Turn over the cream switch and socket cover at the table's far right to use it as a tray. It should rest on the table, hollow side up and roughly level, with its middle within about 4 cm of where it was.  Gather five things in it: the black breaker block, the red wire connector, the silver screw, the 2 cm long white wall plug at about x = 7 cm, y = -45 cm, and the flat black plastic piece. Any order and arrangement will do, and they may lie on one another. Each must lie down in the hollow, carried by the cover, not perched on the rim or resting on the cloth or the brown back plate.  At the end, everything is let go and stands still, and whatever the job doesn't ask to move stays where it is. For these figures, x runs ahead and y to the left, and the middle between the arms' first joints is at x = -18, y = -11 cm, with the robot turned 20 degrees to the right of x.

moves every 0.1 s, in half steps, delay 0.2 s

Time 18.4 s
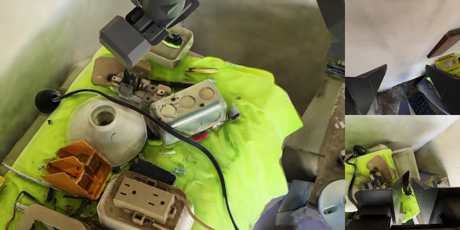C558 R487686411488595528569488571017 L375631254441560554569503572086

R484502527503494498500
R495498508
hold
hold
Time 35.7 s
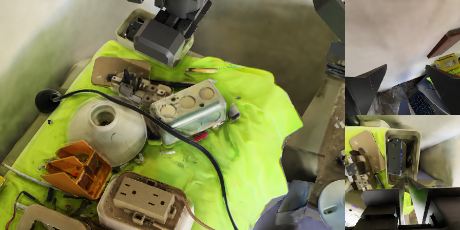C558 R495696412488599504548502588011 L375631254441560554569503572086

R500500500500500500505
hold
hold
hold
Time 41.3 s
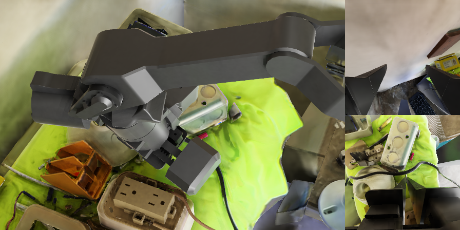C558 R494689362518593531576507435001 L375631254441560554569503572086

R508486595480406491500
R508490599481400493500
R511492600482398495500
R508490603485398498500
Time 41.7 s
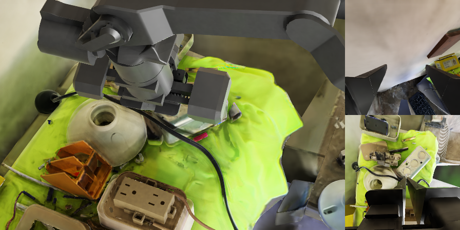C558 R493681376510596525598496479001 L375631254441560554569503572086

R509502601488398500500
R509514596491396501500
R507524583494406502500
R505530572495416503500
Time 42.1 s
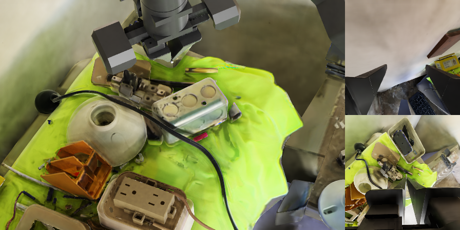C558 R493682396497599513588496548001 L375631254441560554569503572086

R503524550498440504500
R502514537500460504500
R501506516499482503500
R500498507
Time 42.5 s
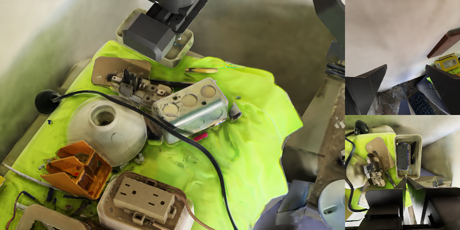C558 R493688408490599504552502585001 L375631254441560554569503572086

hold
R498496501
hold
hold
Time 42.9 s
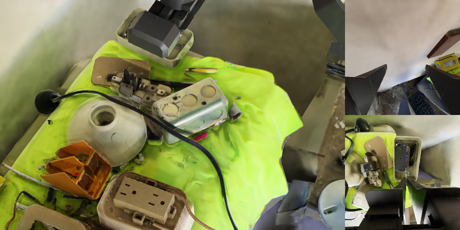C558 R493689410489599503548503588001 L375631254441560554569503572086

hold
R498520501
R497544502
R498544501
R500532500
R500516500502500499514
R500506500502500499509
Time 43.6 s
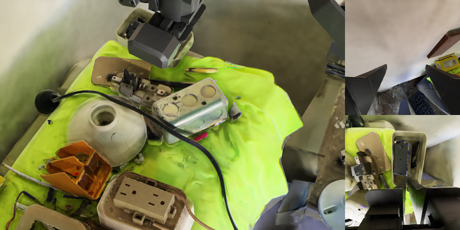C558 R493695410488599504548502588001 L375631254441560554569503572086

R500500500500500500505
hold
R501500502500500500505
hold
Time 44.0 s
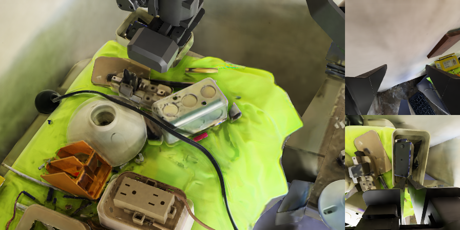C558 R492697410488599504548502588008 L375631254441560554569503572086

hold
hold
hold
hold
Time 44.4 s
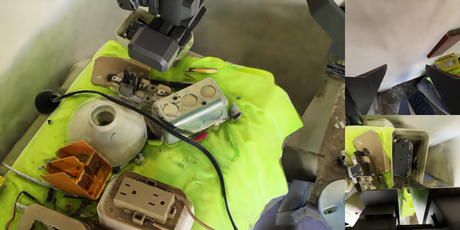C558 R493697410488599504548502588009 L375631254441560554569503572086

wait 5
R501474497
R501450497
R516446454494522506506
R532454409490544511506
R541466382485556514509
R543472376485556514505
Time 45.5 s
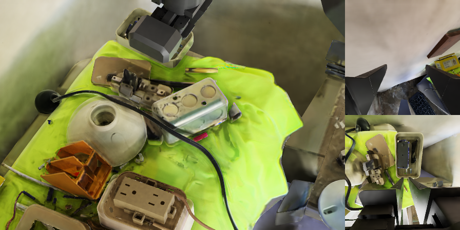C558 R495688404487599503556505583012 L375631254441560554569503572086

R545488377484556512509
R542502379482554513506
R533512406485542510506
R523514436490530506500
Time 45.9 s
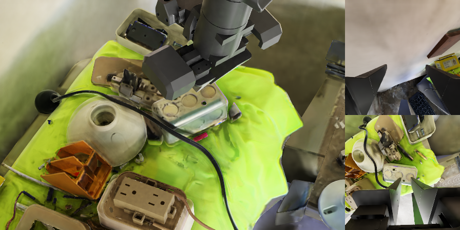C558 R505684380479598501582517554023 L375631254441560554569503572086

R511508472495514503500
R502502492
hold
hold
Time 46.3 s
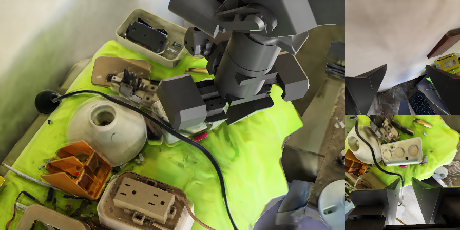C558 R510686369476597500590523537025 L375631254441560554569503572086

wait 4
R492520505511498502500
R481538512523498507500
R480552513519498504500
R480552513511500502500
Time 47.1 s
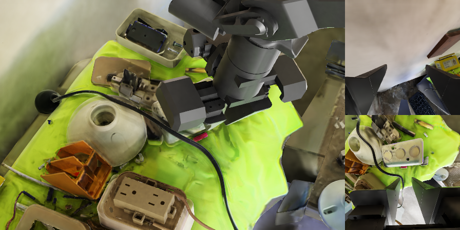C558 R509688370474596504589523539025 L375631254441560554569503572086

R485546510
R489538505
R494524502
R498512501
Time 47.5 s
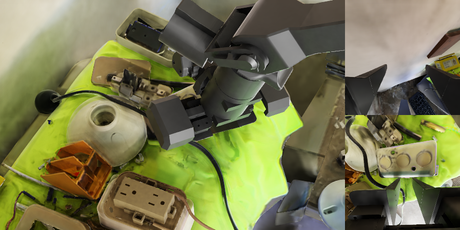C558 R505697372472595511588521542025 L375631254441560554569503572086

R501506502
R501506502
R501506502
R502504499
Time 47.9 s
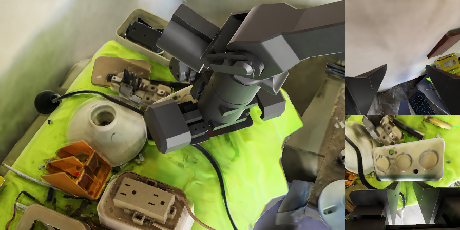C558 R504699372472595511588521542025 L375631254441560554569503572086

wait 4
R502502499501500494500
R500502500505502490500
R501502502505502492500
R504502502504502495500
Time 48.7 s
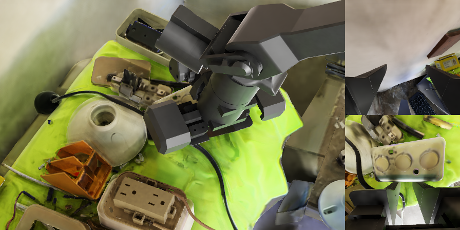C558 R504699372474596512589519542025 L375631254441560554569503572086

R507502503
R511502502
R512502504501498497500
R513502506502498496500
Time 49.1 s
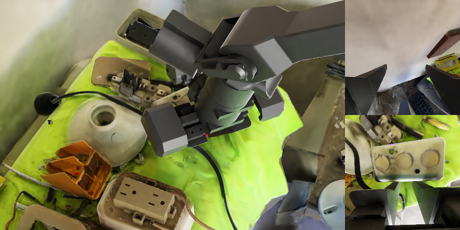C558 R504699373476596514590516541025 L375631254441560554569503572086

R509500504506498491500
R507502500510498486500
R504500502508500490495
R501502502502500496495
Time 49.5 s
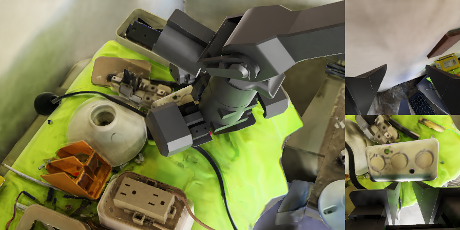C558 R506699373479596516589512543025 L375631254441560554569503572086

R499500503500500500492
R500500500500500500492
R500500500500500500495
R500500500500500500493
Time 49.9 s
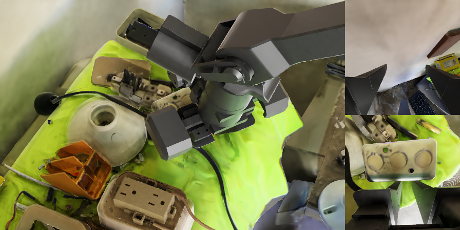C558 R507700374483597519590508544018 L375631254441560554569503572086

R500500500499500498495
R500500500500500500495
R500500500500500500506
hold
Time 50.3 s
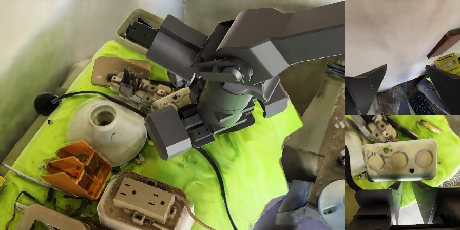C558 R507700374483597518590508544017 L375631254441560554569503572086

hold
hold
R505478497
R510454494
R517424497500498500500
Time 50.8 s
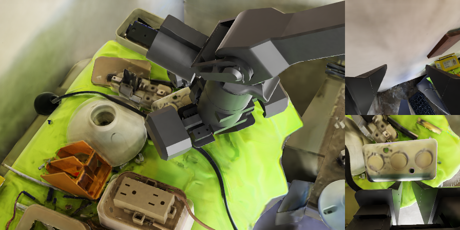C558 R507699374483597518590508544017 L375631254441560554569503572086

R519408500501496497500
R494436546501476494500
R472474591499458491500
R460504617497448488500
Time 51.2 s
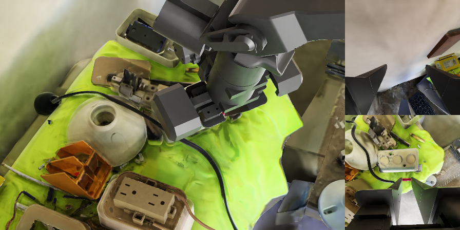C558 R509685374484597518588506546017 L375631254441560554569503572086

R456510618497448488500
R457514612498450489500
R458514607497450492500
R469510581498462494500
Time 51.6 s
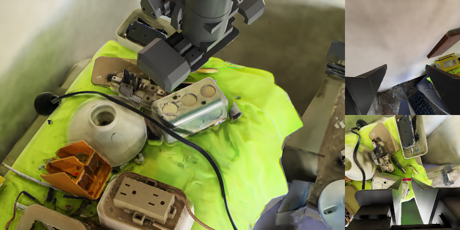C558 R500686396487599509568502573017 L375631254441560554569503572086

R476506560498472497500
R487502527499488498500
R494500509
R500500500
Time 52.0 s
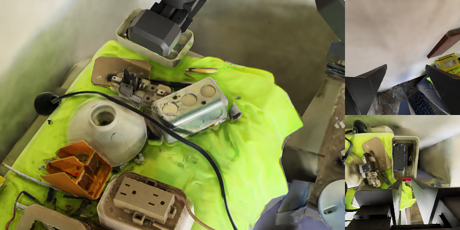C558 R494689411489599504549502587017 L375631254441560554569503572086

hold
hold
hold
hold
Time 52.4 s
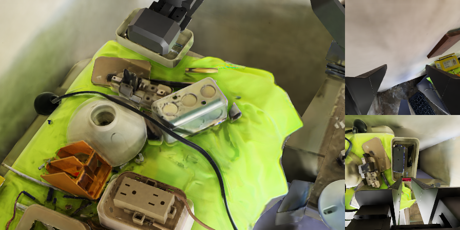C558 R493689411489599503548503588017 L375631254441560554569503572086

R498522501
R498544501
R500544500
R500534500
R500516500500500500514
R498506501500500500511
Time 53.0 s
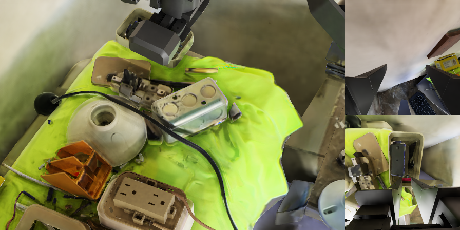C558 R493696411489599503548503588017 L375631254441560554569503572086

R500500500500500500506
hold
hold
hold
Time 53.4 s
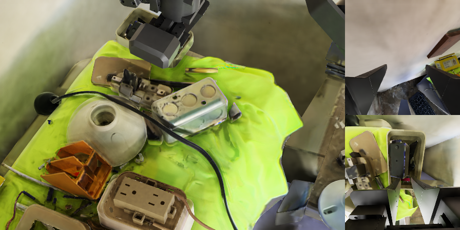C558 R493697411489599503548503588025 L375631254441560554569503572086

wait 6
R500478500
R500454500
R497428499510498520523
R495416496520498539523
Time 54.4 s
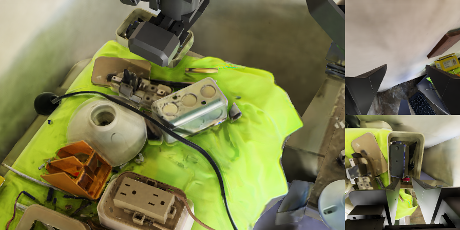C558 R493694412488599504548502588026 L375631254441560554569503572086

R492430498521500541522
R493450497518500532509
R496476498508500516507
R499492498
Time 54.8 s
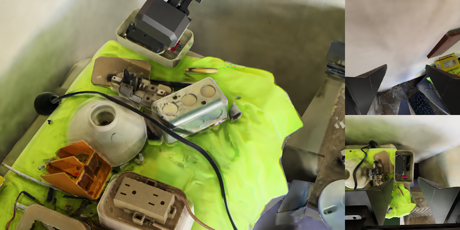C558 R492679411467593515548502588058 L375631254441560554569503572086

hold
hold
hold
hold
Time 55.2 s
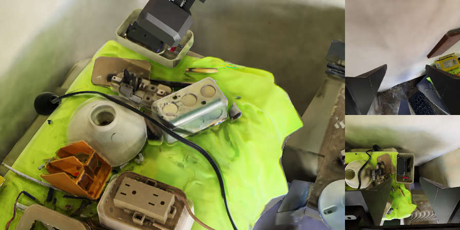C558 R492677410463592517547503588061 L375631254441560554569503572086

hold
hold
hold
hold
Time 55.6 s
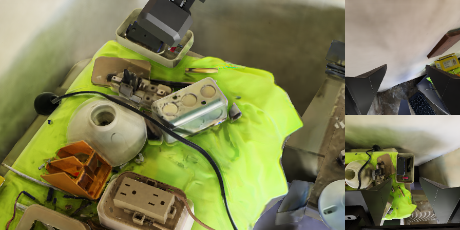C558 R492677410463592517547503588061 L375631254441560554569503572086

hold
hold
hold
hold
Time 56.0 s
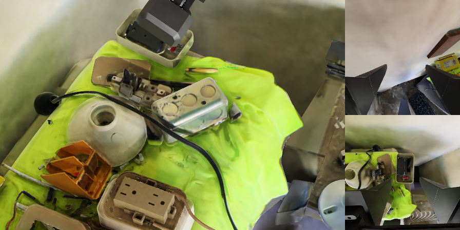C558 R492677411463592517547503588061 L375631254441560554569503572086

hold
hold
hold
hold
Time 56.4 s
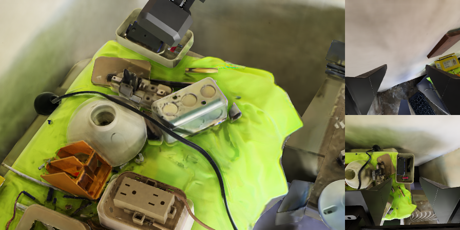C558 R492677411463592517547503588061 L375631254441560554569503572086

done
